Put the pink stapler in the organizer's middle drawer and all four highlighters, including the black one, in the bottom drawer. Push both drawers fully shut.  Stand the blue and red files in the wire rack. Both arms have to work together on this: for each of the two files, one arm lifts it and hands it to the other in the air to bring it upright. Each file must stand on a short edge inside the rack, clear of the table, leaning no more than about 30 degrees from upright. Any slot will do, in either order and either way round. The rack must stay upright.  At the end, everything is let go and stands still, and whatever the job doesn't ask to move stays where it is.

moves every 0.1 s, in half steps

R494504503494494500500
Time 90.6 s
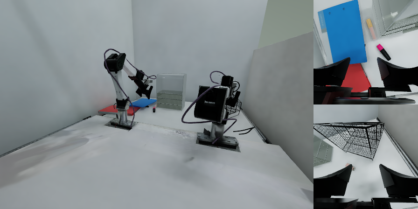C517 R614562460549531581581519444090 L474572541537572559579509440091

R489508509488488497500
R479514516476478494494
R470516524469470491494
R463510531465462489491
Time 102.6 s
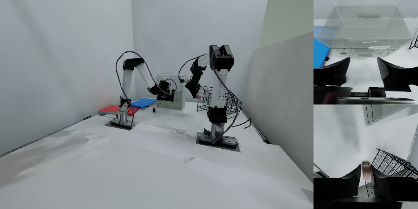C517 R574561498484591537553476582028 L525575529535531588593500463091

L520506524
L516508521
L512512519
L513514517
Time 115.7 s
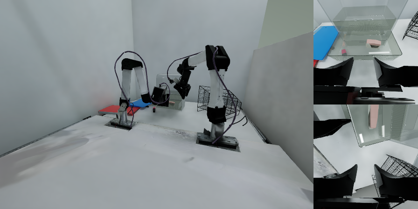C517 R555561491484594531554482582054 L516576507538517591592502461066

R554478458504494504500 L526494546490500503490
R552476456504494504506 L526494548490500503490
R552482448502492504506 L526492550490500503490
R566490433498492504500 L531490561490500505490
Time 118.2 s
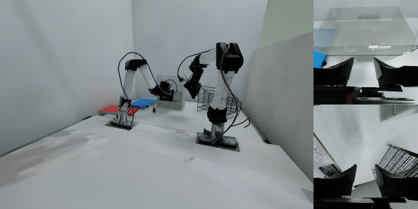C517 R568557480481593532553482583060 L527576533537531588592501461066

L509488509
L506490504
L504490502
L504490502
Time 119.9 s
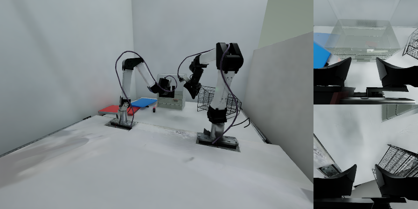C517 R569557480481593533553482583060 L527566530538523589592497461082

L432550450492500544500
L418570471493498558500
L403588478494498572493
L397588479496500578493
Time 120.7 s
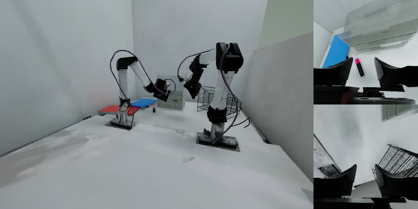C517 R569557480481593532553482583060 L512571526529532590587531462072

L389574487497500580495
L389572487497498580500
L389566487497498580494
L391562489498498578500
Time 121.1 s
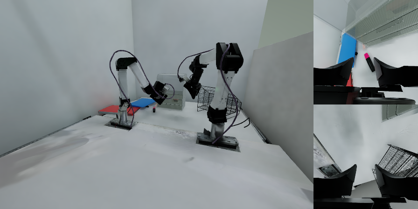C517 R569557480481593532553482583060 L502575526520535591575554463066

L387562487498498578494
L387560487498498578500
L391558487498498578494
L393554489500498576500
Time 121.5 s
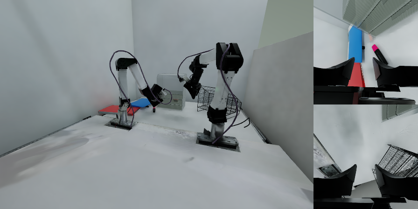C517 R569557480481593532553482583060 L490580526509537593555576465058

L399552490498498572494
L405552488498498568500
L417546487497498560500
L437538487496498546500
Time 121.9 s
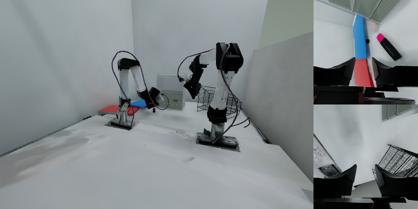C517 R569557480481593532553482583060 L481583526500535594536587467054

L441536487495498542500
L445534485495498538500
L441538485493498538500
L441540483493498538500
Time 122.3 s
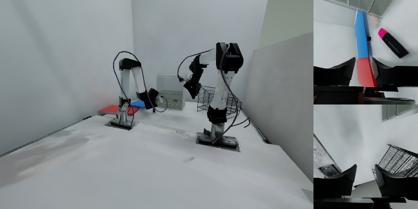C517 R569557480481593532553482583060 L478584527498533594529590469054

L443538485493496538500
L445538485493496536500
L447536484491496535500
L453534482492496529500
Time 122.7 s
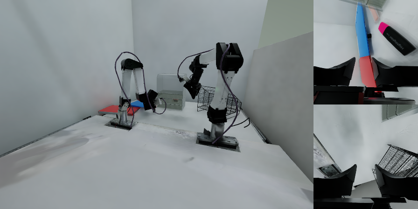C517 R569557480481593532553482583060 L475585527496532595522593470054

L459530483492496525500
L461532483490496523500
L461534481490496523500
L461534481488498523500
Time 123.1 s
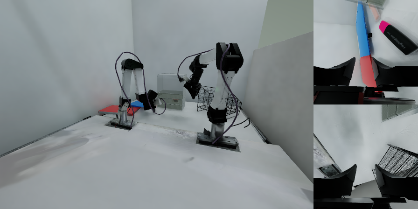C517 R569557480481593532553482583060 L474585527494531595520593470054

L463532483490498521500
L475522488493498515500
L486512495495498510500
L494504498498498506500
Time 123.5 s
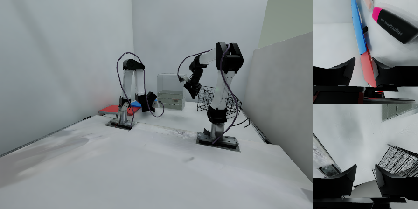C517 R569557480481593532553482583060 L470589525491534594513594467054

hold
hold
L504496502
L506496502
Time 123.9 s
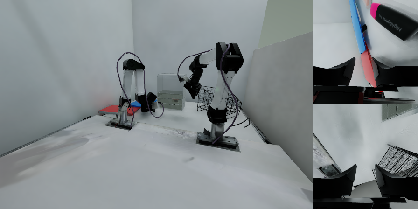C517 R569557480481593532553482583060 L469589524490535593510593466054

L506496502
L506496502
L506496502
L506496502
L506496502
L506496502
L506496502
L504498502
L502498502
L502498500
hold
L501502506
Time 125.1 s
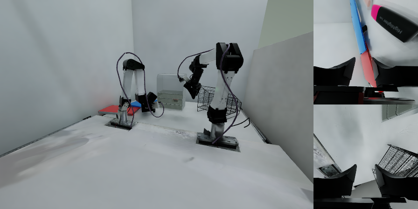C517 R569557480481593532553482583060 L470589525490535593511593466054

L501504510
L500510522
L498520530
L499524538496506506500
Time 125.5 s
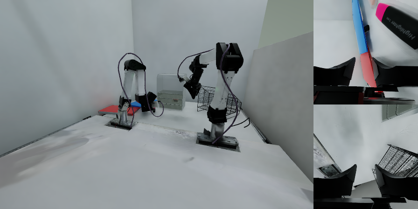C517 R569557480481593532553482583060 L468590528487533593515594469054

L505520543496508504500
L512510549498510502500
L516506551498512502500
L515508537496514504500
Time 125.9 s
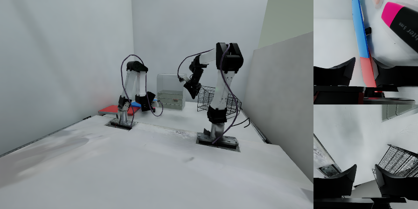C517 R569557480481593532553482583060 L467590535486533593517594470054

L513510531496514506500
L512512527493514507500
L512512527493512507500
L510512523494510505500
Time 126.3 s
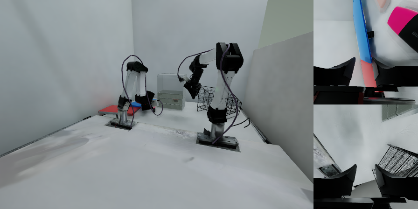C517 R569557480481593532553482583060 L467590539487533594517594470054

L510504525503512512500
L512498527510514521500
L510498523510514519500
L513494517507512513500
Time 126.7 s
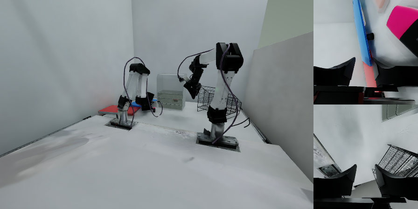C517 R569557480481593532553482583060 L467590542487529595510595472054

L513490511505510506500
L511494507502510504500
L510500505500508504500
L510502505500508504500
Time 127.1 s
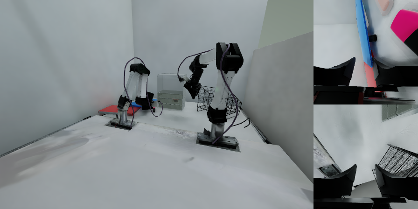C517 R569557480481593532553482583060 L468589543488527596509596474054

L508504503500506504500
L506506502498506504500
L502506500
hold
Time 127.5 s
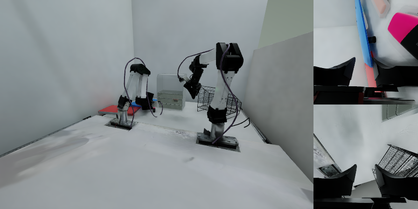C517 R569557480481593532553482583060 L469589543490527596506596473054

hold
hold
hold
R500494502497504508500 L498502500500498500460
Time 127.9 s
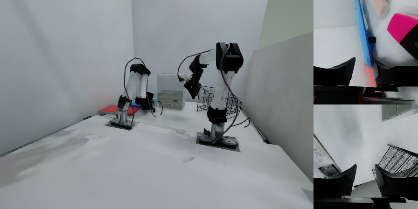C517 R569557480481593532553482583060 L469589543491527596506596473049

R498488506497506514500 L498502500500498500460
R493476511492514527500 L498502500500498500460
R489462517491520537500 L498502500500498500485
R484448521490524547505 L498500500500498500492
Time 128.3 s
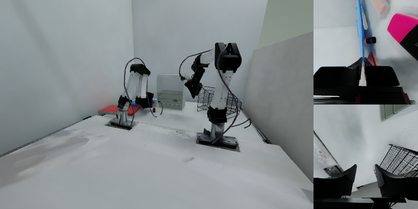C517 R569557482477592531559488580060 L469589543491527596506596473006

R479446516488524551505
R475448510485522555506
R471450508483522555500
R469448507483522557505 L498488498502500502496
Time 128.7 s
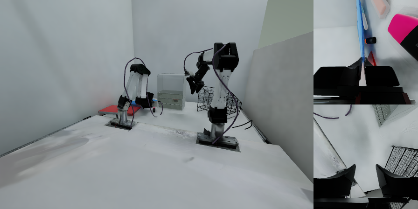C517 R569551486460586531571508570066 L469589543491527596506596473006

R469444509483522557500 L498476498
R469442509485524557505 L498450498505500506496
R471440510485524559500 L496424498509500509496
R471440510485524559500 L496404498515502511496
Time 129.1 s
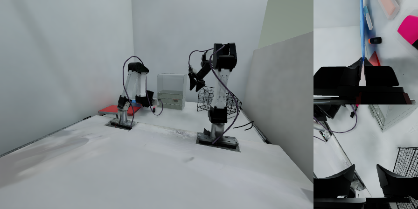C517 R568545489445577532576529559071 L470583544491524597506597476005

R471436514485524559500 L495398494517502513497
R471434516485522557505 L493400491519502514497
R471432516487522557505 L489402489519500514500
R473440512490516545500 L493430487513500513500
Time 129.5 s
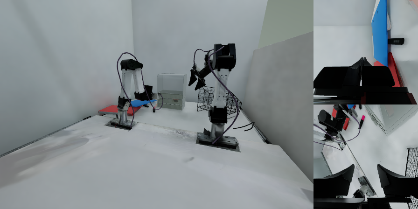C517 R566540491434566535574550546075 L469567545489512599505599488000

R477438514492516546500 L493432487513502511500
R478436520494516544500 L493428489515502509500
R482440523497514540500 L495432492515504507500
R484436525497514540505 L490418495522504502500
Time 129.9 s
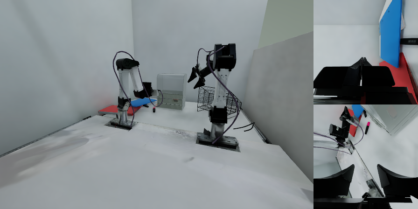C517 R565536493428558537569563536075 L469558545489506599503600495000

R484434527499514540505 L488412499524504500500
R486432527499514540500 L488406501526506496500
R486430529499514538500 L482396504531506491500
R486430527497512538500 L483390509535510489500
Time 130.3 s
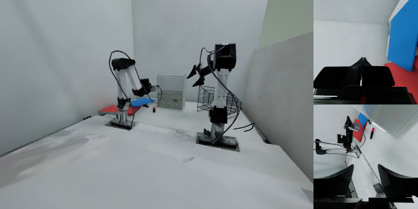C517 R563530496423548542561575526079 L465546545487494599505600506000

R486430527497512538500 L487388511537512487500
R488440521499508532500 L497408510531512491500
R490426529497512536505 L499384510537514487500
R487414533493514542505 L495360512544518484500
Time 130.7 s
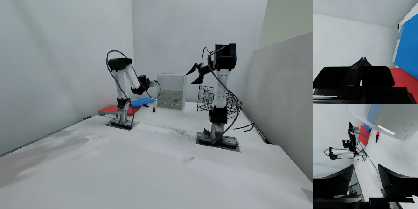C517 R562526499421541545553582520081 L462536547488484598510598517000

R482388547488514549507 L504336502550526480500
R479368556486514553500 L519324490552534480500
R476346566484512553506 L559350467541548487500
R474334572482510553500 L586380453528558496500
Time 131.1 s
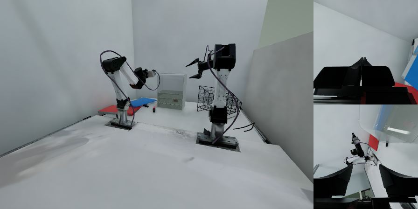C517 R562513508419528551536593505087 L461513547493463592522590538000

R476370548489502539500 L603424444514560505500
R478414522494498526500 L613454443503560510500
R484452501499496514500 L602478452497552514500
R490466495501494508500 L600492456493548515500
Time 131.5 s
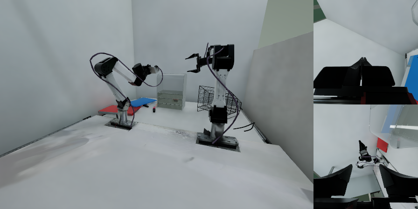C517 R560501515418520553521598497089 L474502537518458589531588536000

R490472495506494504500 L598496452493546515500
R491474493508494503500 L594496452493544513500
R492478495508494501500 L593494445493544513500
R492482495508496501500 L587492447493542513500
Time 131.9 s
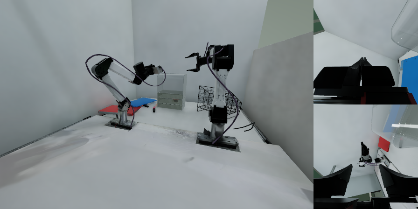C517 R559498515416517552519598498089 L487503531537463586530592526000

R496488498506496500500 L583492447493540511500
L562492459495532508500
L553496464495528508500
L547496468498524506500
